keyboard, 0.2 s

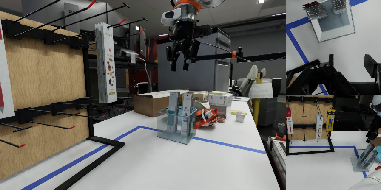R 141 -23 564, -13 99 -9, 60 0 -80, 53. Camera 267, 0 13 99, 100 2 0

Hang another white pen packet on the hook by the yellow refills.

> a2 f11 w15 q3
